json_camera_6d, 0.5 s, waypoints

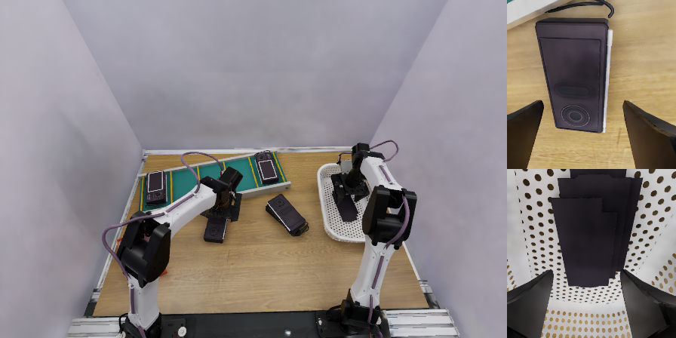R 381 124 961, -2 51 86, 99 -11 9, 72. L -128 180 902, -9 32 94, 98 18 4, 86. Camera 887, -1 -62 -78
{"right": {"position": [0.381, 0.124, 0.961], "rotation": [-0.135, -0.856, 0.498, 0.991, -0.106, 0.087], "gripper": 0.072}, "left": {"position": [-0.128, 0.180, 0.902], "rotation": [0.154, -0.930, 0.334, 0.984, 0.176, 0.036], "gripper": 0.086}}

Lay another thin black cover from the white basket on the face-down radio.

{"right": {"position": [0.381, 0.135, 0.976], "rotation": [-0.134, -0.858, 0.496, 0.991, -0.107, 0.083], "gripper": 0.072}, "left": {"position": [-0.141, 0.193, 0.919], "rotation": [0.143, -0.932, 0.333, 0.985, 0.166, 0.042], "gripper": 0.086}}
